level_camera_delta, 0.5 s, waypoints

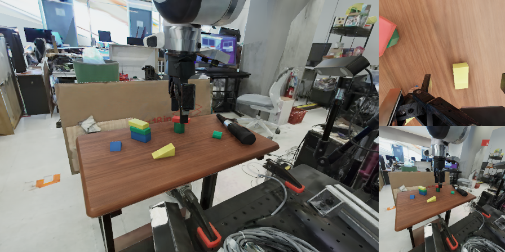R -15 181 476, 3 100 3, 31 2 -95, 84. Camera 294, 3 40 92, 100 -7 0

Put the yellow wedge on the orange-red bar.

R472540483496488503500
